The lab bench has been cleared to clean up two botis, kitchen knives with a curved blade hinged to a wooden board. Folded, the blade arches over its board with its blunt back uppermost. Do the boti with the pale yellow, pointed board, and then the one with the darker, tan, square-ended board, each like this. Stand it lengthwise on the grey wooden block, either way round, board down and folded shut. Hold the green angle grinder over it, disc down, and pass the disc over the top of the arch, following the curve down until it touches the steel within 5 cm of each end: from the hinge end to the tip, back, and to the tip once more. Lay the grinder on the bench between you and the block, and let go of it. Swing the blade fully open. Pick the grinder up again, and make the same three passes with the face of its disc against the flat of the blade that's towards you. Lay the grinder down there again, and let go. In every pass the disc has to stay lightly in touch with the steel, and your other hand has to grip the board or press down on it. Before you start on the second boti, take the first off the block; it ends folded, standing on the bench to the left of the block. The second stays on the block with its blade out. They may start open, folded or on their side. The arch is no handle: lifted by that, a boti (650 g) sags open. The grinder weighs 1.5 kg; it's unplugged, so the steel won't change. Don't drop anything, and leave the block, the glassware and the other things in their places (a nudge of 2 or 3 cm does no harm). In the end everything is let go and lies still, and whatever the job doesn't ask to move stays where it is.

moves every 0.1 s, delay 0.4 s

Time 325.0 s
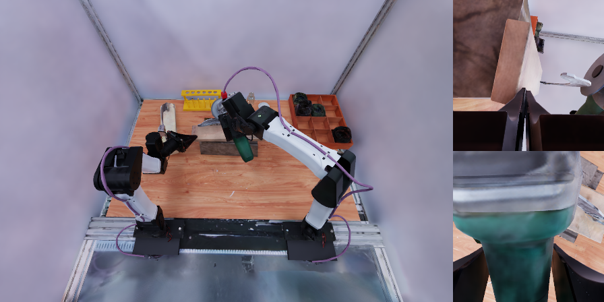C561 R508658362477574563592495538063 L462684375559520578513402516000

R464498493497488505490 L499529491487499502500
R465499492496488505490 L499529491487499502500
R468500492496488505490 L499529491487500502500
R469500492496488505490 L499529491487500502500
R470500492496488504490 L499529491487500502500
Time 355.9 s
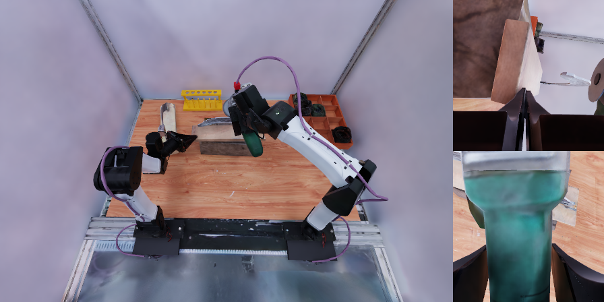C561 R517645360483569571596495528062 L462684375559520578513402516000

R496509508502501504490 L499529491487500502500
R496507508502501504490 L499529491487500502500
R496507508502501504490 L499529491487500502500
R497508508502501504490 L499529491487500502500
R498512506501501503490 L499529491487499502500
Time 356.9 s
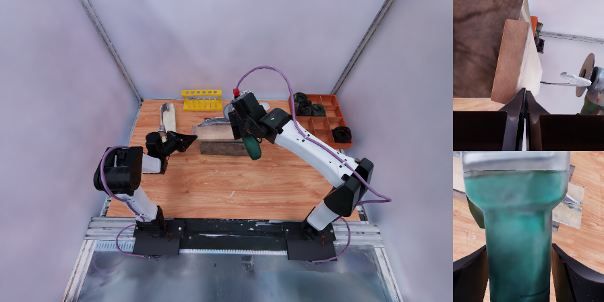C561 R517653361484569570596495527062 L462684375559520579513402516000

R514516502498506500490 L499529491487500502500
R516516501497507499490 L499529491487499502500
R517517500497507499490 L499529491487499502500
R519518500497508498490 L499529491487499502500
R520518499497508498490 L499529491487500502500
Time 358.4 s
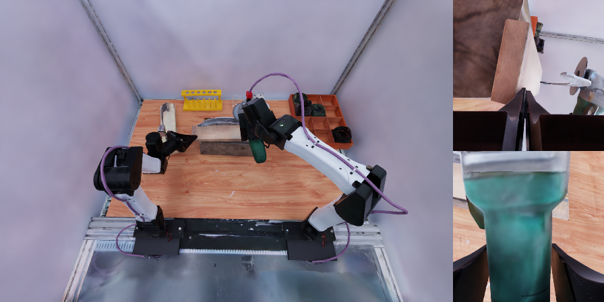C561 R525655360489567573599499516063 L462684375559520578513402516000

R517524497496507497490 L499529491487499502500
R518524496496507496490 L499529491487499502500
R517525497496507496490 L498529491487499502500
R518527497496508496490 L499529491487500502500
R518528498496508496490 L499529491487500502500
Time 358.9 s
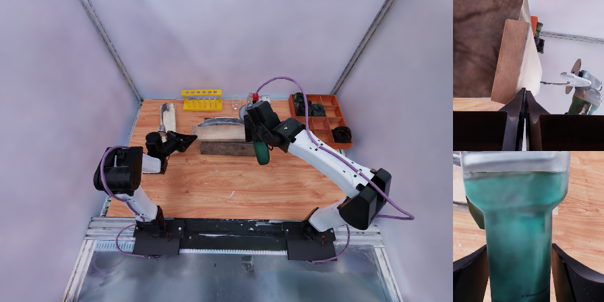C561 R530657359494567574599499510063 L462684375559520578513402516000

R519529498496508496490 L499529491487500502500
R518528498496507496490 L499529491487499502500
R515526498496506497490 L499529491487499502500
R513525497496506498490 L499529491487499502500
R512525498496506498490 L499529491487499502500
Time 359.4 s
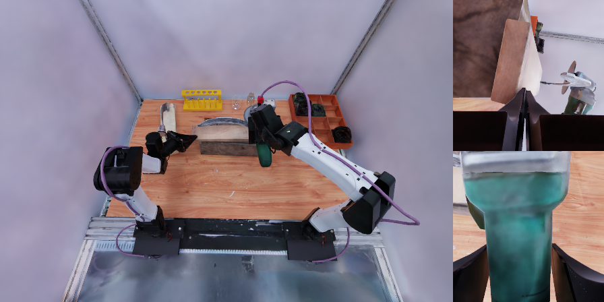C561 R535660358498567575600498504063 L462684375559520578513402516000

R512526498496506498490 L498529492487499502500
R513527498496506497490 L498529492487499502500
R513528497496505497490 L499529491487499502500
R511526497496504497490 L499529492488499502500
R507518498496503498490 L498529492488499502500
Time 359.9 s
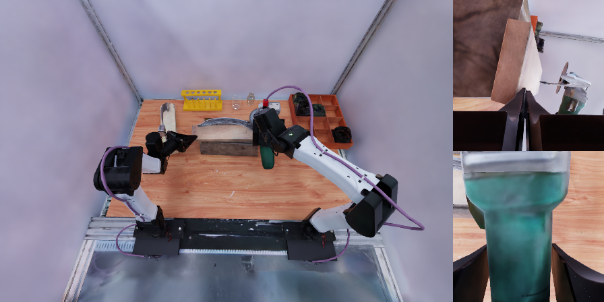C561 R539663358502567574600498499063 L462683375559520578513402516000

R503510499497502499490 L498529492488499502500
R500505500497501499490 L498529492487499502500
R499501500 L498529491487499502500
R499497500498500500490 L498529492487499502500
R498493501 L499529492488499502500
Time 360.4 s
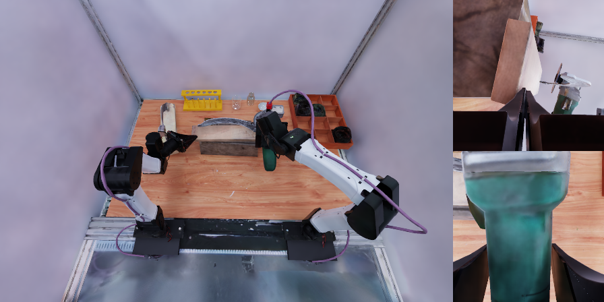C561 R542666357506567574600498494063 L462684375559520578513402516000

R498489501 L499529492488499502500
R497486501 L498529492487499502500
R495483503500500502490 L498529491487499502500
R494483504 L499529491487499502500
R494486504 L498529492487499502500
R494490503 L498529492487499502500
R494494503 L498529492488499502500
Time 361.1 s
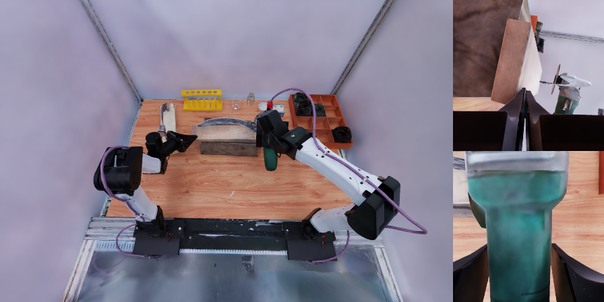C561 R543664356506568573600497494063 L462683375559520578513402516000

R495497503 L499529492487499502500
R495497503 L499529492487499502500
R495496504 L498529492487499502500
R494497504 L498529492487499502500
R494499504 L498529492488499502500
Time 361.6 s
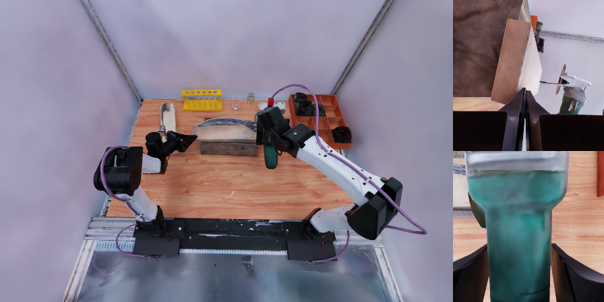C561 R543661357506567574600498494063 L462683375559520578513402516000

R495504503 L498529492487499502500
R497509502 L499529492488499502500
R498510501 L499529492487499502500
R498508501 L498529492487499502500
R499504500 L498529492487499502500
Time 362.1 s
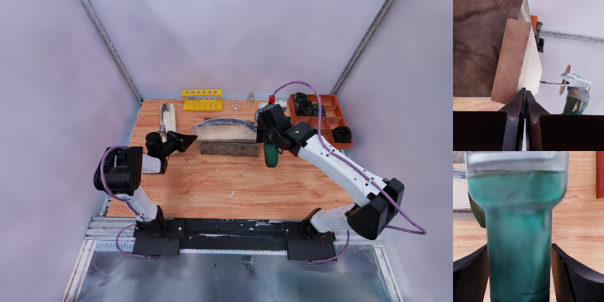C561 R542658357505566575600499494063 L462683375559520578513402516000

L498529492487499502500
L499529492488499502500
L498529492487499502500
R501503500503499500490 L498529492487499502500
R502507500504499500490 L499529492487499502500
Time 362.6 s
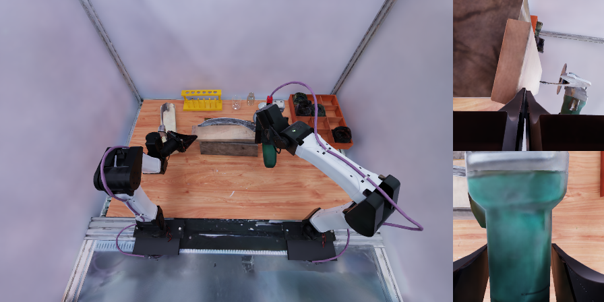C561 R541660358505568573600499494063 L462683375559520578513402516000

R502511500506500500490 L498529492487499502500
R504514499507500500490 L498529492487499502500
R506511499509500500490 L498529492487499502500
R505507499510500500490 L498529492488499502500
R505506499509499499490 L499529492488499502500
R500504498506498498490 L498529492487499502500
R495501496504496498490 L498529492487499502500
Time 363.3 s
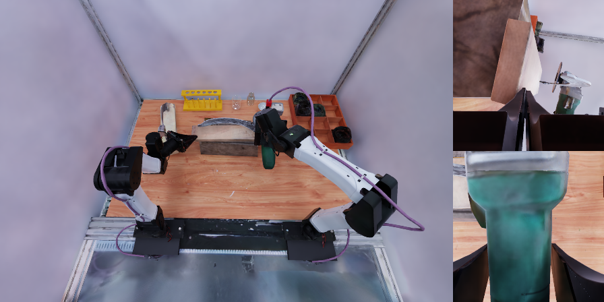C561 R541665358505567574600500494063 L462684375559520578513402516000

R491498494502494498490 L498529492487499502500
R487498493500493499490 L498529492488499502500
R487498493500492499490 L498529492488499502500
R484495493499491500490 L498529492488499502500
R482492494499490500490 L498529492487499502500
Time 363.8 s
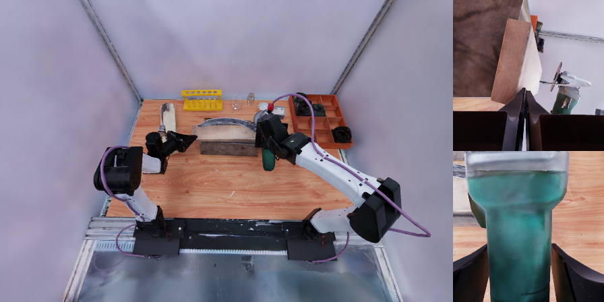C561 R542667358505563578600501493063 L462684375559520578513402516000

R479490494499489500490 L498530491487499502500
R477487495500489500490 L498530491487499502500
R475487496500488501490 L498529492488499502500
R474488497499488501490 L498529492488499502500
R474489498499488501490 L498529492488499502500
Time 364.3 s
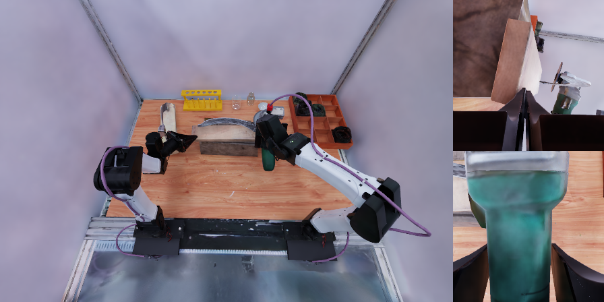C561 R542666358505562578600499494063 L462684375559520578513402516000

R474490498498488501490 L498529492487499502500
R474491498499488501490 L498530492487499502500
R475492498498488500490 L498529492487499502500
R475492498498488500490 L498529492488499502500
R474492498498488500490 L498529492488499502500
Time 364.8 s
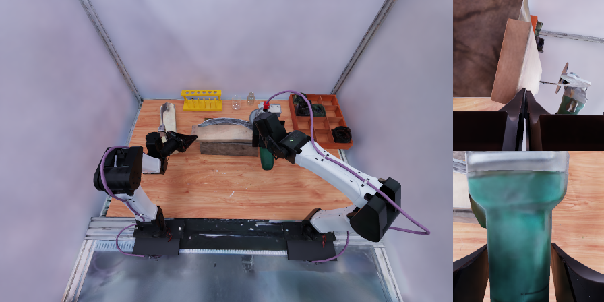C561 R538662357501562579600499500063 L462683375559520578513402516000

R474492498499488501490 L499529492488499502500
R473493497499488501490 L498529492487499502500
R472493498499488501490 L499530491487499502500
R471493498499487501490 L498529492487499502500
R470493498499487502490 L498529492488499502500
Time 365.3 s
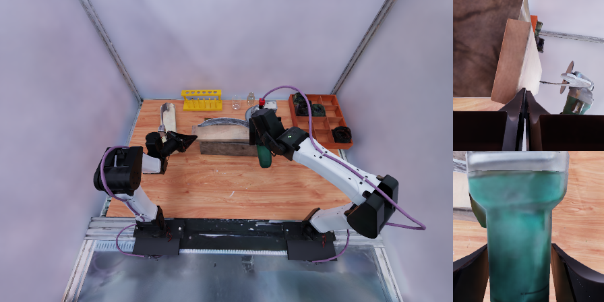C561 R534659358497562578600499505063 L462684375559520578513402516000

R470494498499486502490 L499529492488499502500
R471494498500487502490 L499529492487499502500
R471494499500487502490 L499529491487499502500
R471493499500487502490 L498529492487499502500
R469493500500487502490 L499529492487499502500
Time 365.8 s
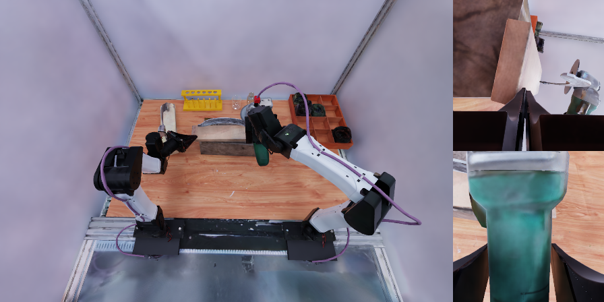C561 R530657359493562578600499510063 L462684375559520578513402516000

R468492500500486503490 L499529492487499502500
R471493498500488503490 L499529492487499502500
R471494498500487503490 L499529491487499502500
R470495497500487503490 L499529491487499502500
R468495498500486503490 L499529491487499502500
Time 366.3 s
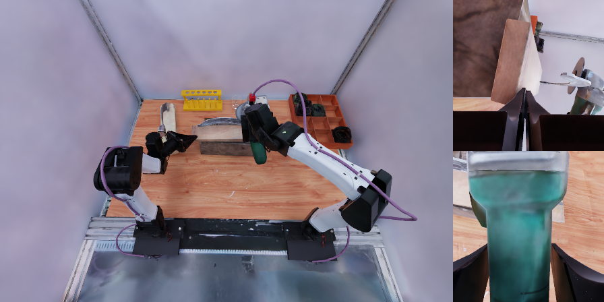C561 R526655360489561578599499515063 L462684375559520578513402516000

R466495498500485503490 L499529491488499502500
R464495497500485503490 L499529491487499502500
R463495497500484504490 L499529491487499502500
R465495498501485504490 L499529491487500502500
R467494499501486504490 L499529491487500502500
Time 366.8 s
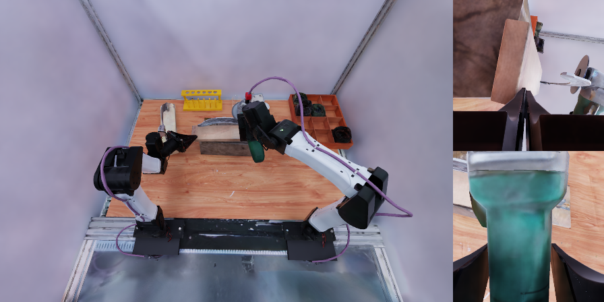C561 R523654361486561578598499519063 L462684375559520578513402516000

R468493500501486504490 L499529491488499502500
R468493500502487504490 L499529491487499502500
R467493499502486504490 L499529492488499502500
R467493498502487504490 L499529491487499502500
R466493499502486504490 L499529491487499502500
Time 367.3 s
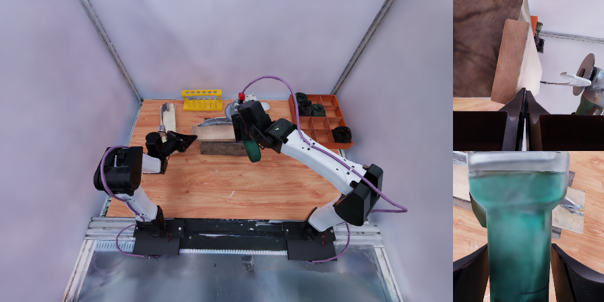C561 R518654361480562576597499526063 L462684375559520578513402516000

R465493499501486505490 L499529491487500502500
R465493499502486505490 L499529491487500502500
R465493498502486505490 L499529491487499502500
R464493498502486505490 L499529491487499502500
R463493498501486506490 L499529492487499502500
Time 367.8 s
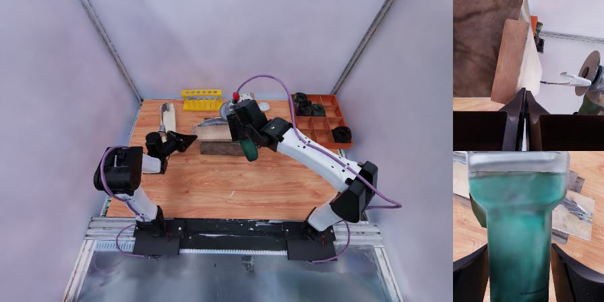C561 R513654361476562575595498531063 L462684375559520578513402516000

R462493498501485506490 L499529491487499502500
R465493497501486506490 L499529491487499502500
R466494496501487506490 L499529491487500502500
R465495495501487506490 L499529491487500502500
R462495495501486506490 L499529491487500502500
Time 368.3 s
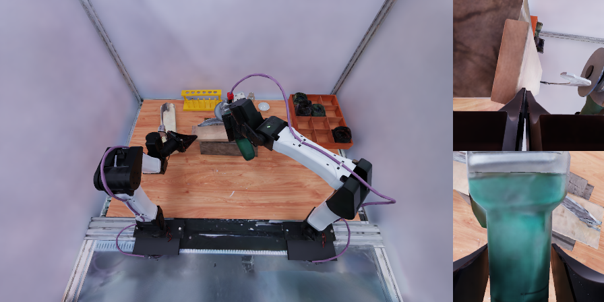C561 R509654362473562574593498536063 L462684375559520578513402516000

R460496495500485507490 L499529492488499502500
R460496494500485507490 L499529492487499502500
R460497494500485507490 L499529491487499502500
R460497493500485506490 L499529491487499502500
R459498493499485506490 L499529491487500502500
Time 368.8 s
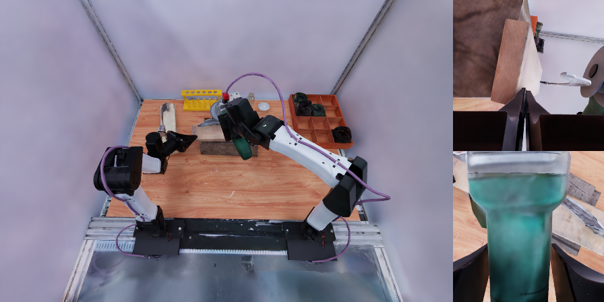C561 R505654362470562573592497540063 L462684375559520578513402516000

R460498492499485506490 L499529491487500502500
R461498492499485507490 L499529491487499502500
R462498491499485506490 L499529491487499502500
R462498492499485506490 L499529492487499502500
R461497492500485506490 L499529491487500502500
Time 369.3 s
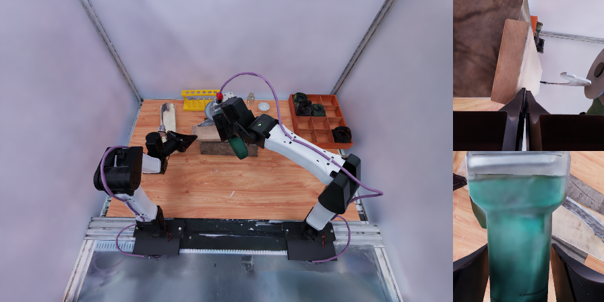C561 R500654363466561571589497545063 L462684375559520578513402516000

R462496492500485506490 L499529491487499502500
R464495492500485507490 L499529491487499502500
R464494493500486507490 L499529491488500502500
R464493493500486507490 L499529491487500502500
R463492493500486507490 L499528491487499502500
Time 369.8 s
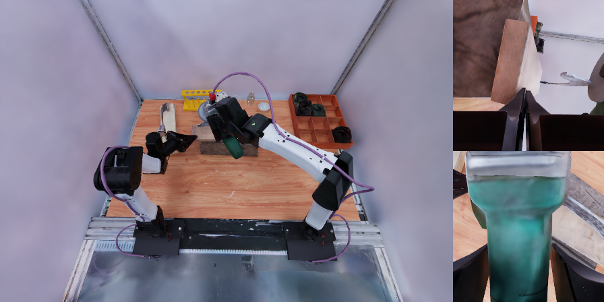C561 R495655363462561569587497550063 L462684375559520578513402516000

R467492492500487507490 L499529492487499502500
R469492492501487507490 L499529491487499502500
R471491493501487506490 L499529491487499502500
R470492494501487506490 L499529491488500502500
R467492494501487506490 L499529491487500502500
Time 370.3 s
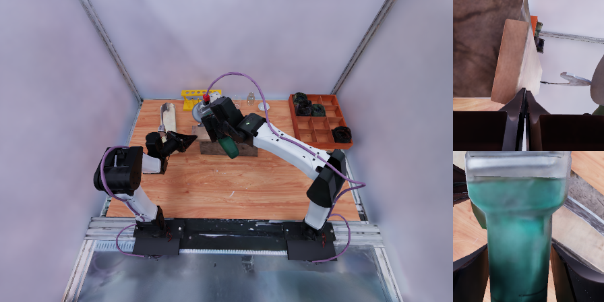C561 R489656363458562567584498554063 L462684375559520578513402516000

R467493493501487507490 L499529491487499502500
R468492493501487507490 L499529491487499502500
R468492493501487507490 L499529491487499502500
R468492494501487507490 L499529491488499502500
R471491493501488507490 L499529491487500502500
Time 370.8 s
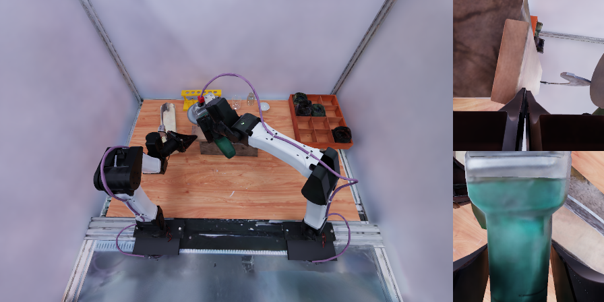C561 R485657363456562564581498558063 L462684375559520578513402516000

R473490493502489507490 L499529491487500502500
R474489493502489507490 L499529491487499502500
R474490494502490507490 L499529492487499502500
R473492495502489507490 L499529492487499502500
R474491495502490508490 L499529491487500502500
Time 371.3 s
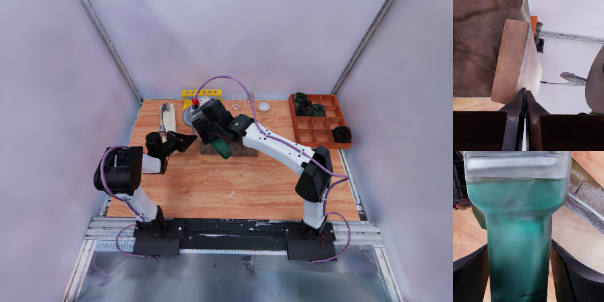C561 R480661363453563561578498562063 L462684375559520578513402516000

R478484496502491508490 L499529491487500502500
R482477498503493508490 L499529491487499502500
R484471500503495508490 L499529491487499502500
R486467501504496508490 L499529492487499502500
R487463502505497508490 L499529491487499502500
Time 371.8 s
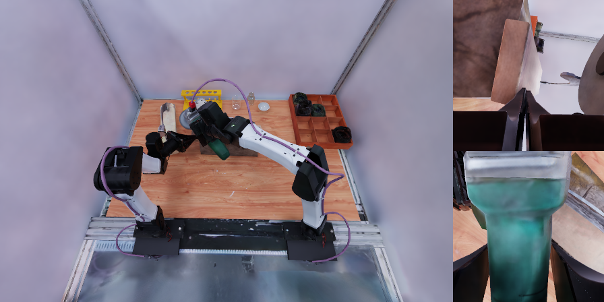C561 R477664363451564560576498565063 L462684375559520578513402516000

R489460503506497508490 L499529491487500502500
R489457504506498508490 L499529491487500502500
R489455506507499509490 L499529491488500502500
R489457505507499509490 L499529492488499502500
R490463504506498509490 L499529492487499502500
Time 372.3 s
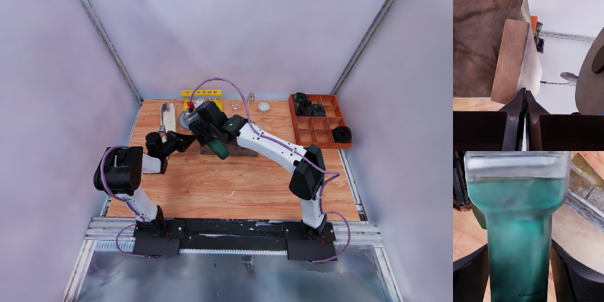C561 R476664364452565559576497565063 L462684375559520578513402516000

R490469502505497508490 L498529492487499502500
R489472500505496508490 L499529491487499502500
R488472501505496509490 L499529491487500502500
R488470501505496509490 L499529491487499502500
R488470501505497509490 L499529491487500502500
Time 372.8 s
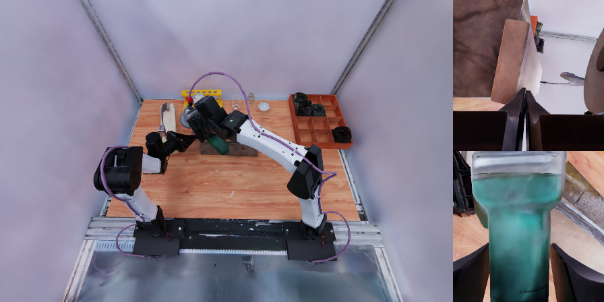C561 R477659365454564561577495563063 L462684375559520578513402516000

R488471501505497509490 L499529491487500502500
R488475502505497509490 L499529491487500502500
R490481501504497508490 L499529492487499502500
R491484502504498507490 L498529492487499502500
R492484503504499506490 L498529492487499502500
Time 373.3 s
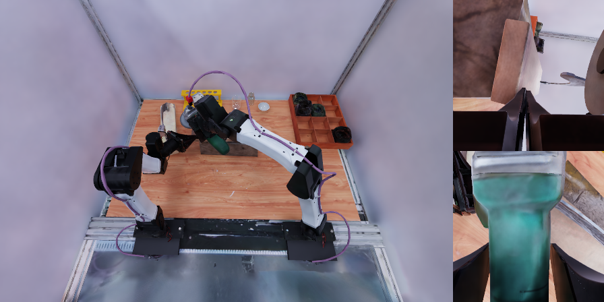C561 R477657365453564561577496563063 L462684375559520578513402516000

R493484504505499506490 L499529491487500502500
R494484505505500506490 L499529491487500502500
R494484505505500506490 L499528491488499502500
R493488505507500507490 L499529492487499502500
R492492505508500509490 L499529491487499502500
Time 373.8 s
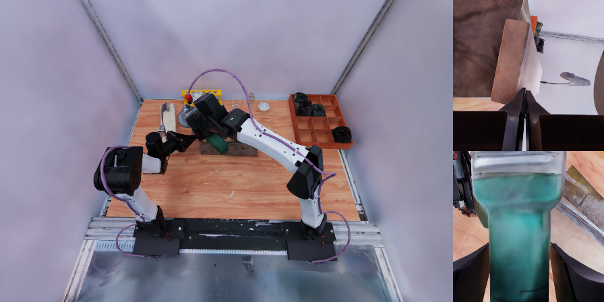C561 R475656364451563560576498565063 L462684375559520578513402516000

R491496505510500510490 L499529491487499502500
R488498507511500512490 L499529491487500502500
R485497509512500513490 L499529491487499502500
R482494512514501515490 L499529491487500502500
R483492512514501515490 L499528491488499502500
R485488512513501514490 L499529491487499502500
R491485513511503511490 L499529491487500502500
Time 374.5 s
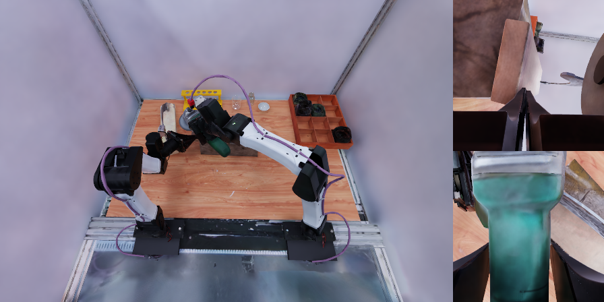C561 R477660363450562560575497566063 L462684375559520578513402516000

R497483515509505509490 L499529491487499502500
R502484515507506507490 L499529491487499502500
R505485516507507506490 L499529491487500502500
R509486516506508505490 L499529491487499502500
R510487515505508504490 L499528491488500502500
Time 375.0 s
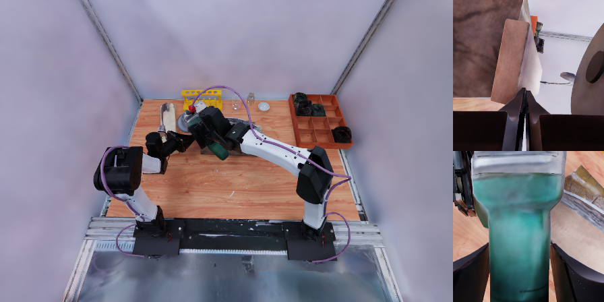C561 R475664363446556562574498567063 L462684375559520578513402516000

R511485513505508504490 L499529491487500502500
R513483512505508504490 L499529491487499502500
R514481513505509504490 L499529492487499502500
R515480513505509504490 L498529492487499502500
R516482513505510504490 L499529491487500502500
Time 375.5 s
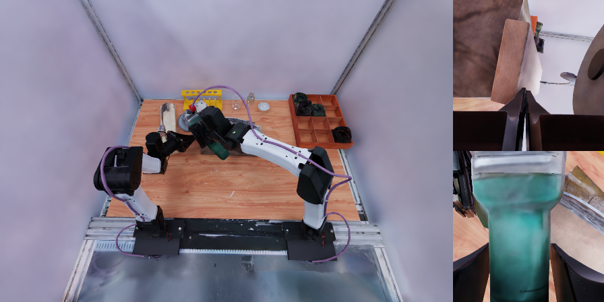C561 R476663363447556564575497566063 L462684375559520578513402516000

R517483514505510505490 L499529491487499502500
R518485514504511505490 L499529492487499502500
R519486515504511505490 L499529492487499502500
R519489514504511504490 L499529491487499502500
R519491513504511504490 L499528491488499502500
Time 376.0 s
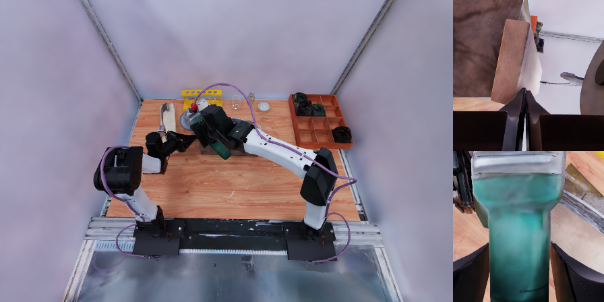C561 R478660362449556565576496565063 L462684375559520578513402516000

R518493512503511504490 L499529491487499502500
R517494511503510504490 L499529492487499502500
R515495512503510504490 L499529492487499502500
R516496513504510504490 L499529491487499502500
R516496513504511504490 L499529491487499502500
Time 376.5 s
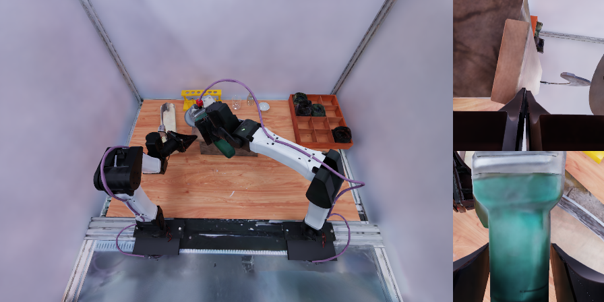C561 R484656362452556568579495561063 L462684375559520578513402516000

R518498514504512503490 L499529491487499502500
R519497515504512503490 L499529491487499502500
R520498515504512503490 L499529491487499502500
R520499515504512504490 L499529491487499502500
R521500515504513503490 L499529491487499502500
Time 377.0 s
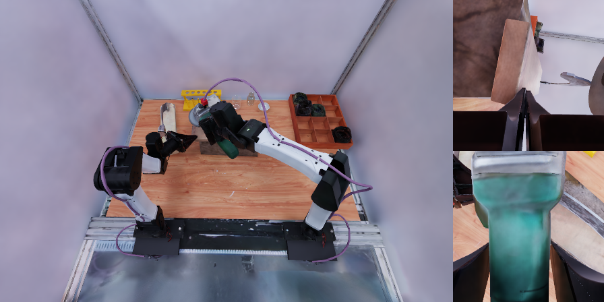C561 R488654361454556569581496558063 L462684375559520578513402516000

R520500515504513503490 L499529491487499502500
R518501515504512503490 L499529491487499502500
R518502515504512503490 L498529492487499502500
R518503515504512503490 L499529491488499502500
R519502516504512503490 L499529491487499502500
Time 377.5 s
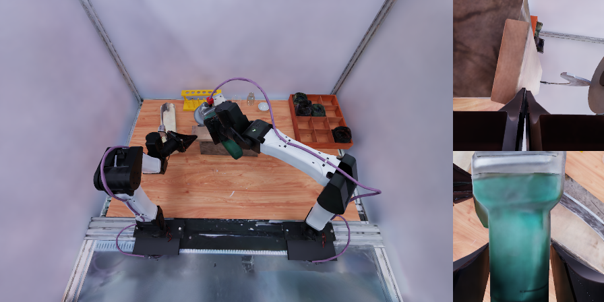C561 R493653361457556571584496554063 L462684375559520578513402516000

R520503517505513503490 L499528491488499502500
R520504517505513503490 L499529491487499502500
R520504517505513503490 L499529491487499502500
R519504518505513503490 L499529491487499502500
R519504519505513503490 L499529491487499502500
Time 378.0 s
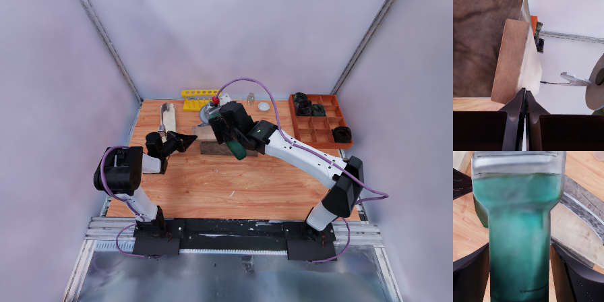C561 R497653361460555573587496550063 L462684375559520578513402516000

R518504518505514503490 L499529491487499502500
R519505518505514503490 L498529491487499502500
R518506517505514503490 L499529491487499502500
R518507516505513502490 L499529491487500502500
R519507517505514502490 L499529491487499502500
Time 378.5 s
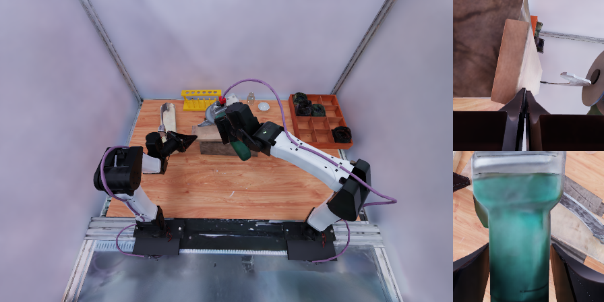C561 R503653360464555575589496546063 L462684375559520578513402516000

R519508517505514501490 L499529491487499502500
R520509517505514501490 L499529491487499502500
R520510517505514501490 L499529491487499502500
R521511517505514501490 L499529491487499502500
R521511518505515500490 L499529491487499502500
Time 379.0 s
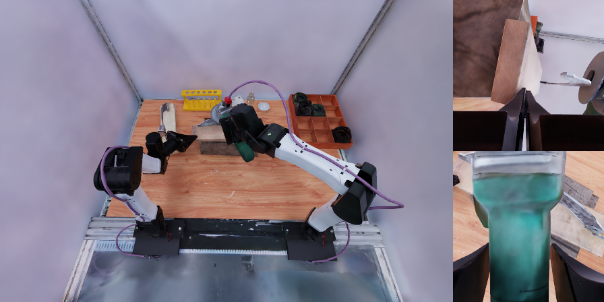C561 R507653360468555577591497541063 L462684375559520578513402516000

R521512518505515500490 L499529491487499502500
R518512519504514500490 L499529491487499502500
R519513517504514500490 L499529491487499502500
R521514517504515499490 L499529491487500502500
R522515515504515499490 L499529491487500502500
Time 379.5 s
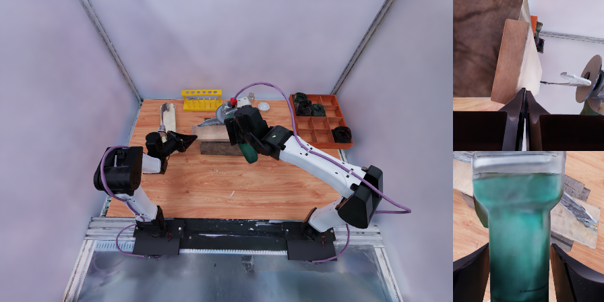C561 R511653359471555578593497537063 L462684375559520578513402516000

R524516515504516498490 L499529491487500502500
R525516516504516498490 L498529492487499502500
R525517516504517498490 L498529492487499502500
R526518516504517497490 L499529492487499502500
R526519516503517497490 L499529491487500502500
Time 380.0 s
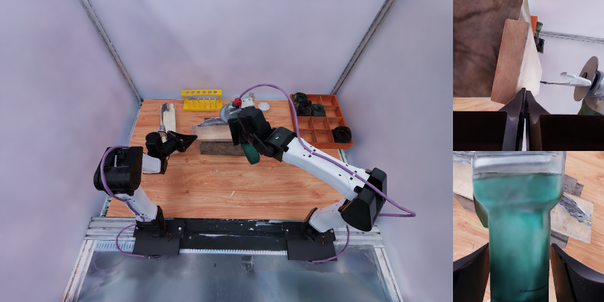C561 R515654359474554580594498533063 L462684375559520578513402516000

R527519516503517496490 L499529491487500502500
R527520516503517496490 L499529491487499502500
R528521515503517496490 L499529492487499502500
R529523514503517496490 L498529492487499502500
R529524514503517495490 L499529491487499502500
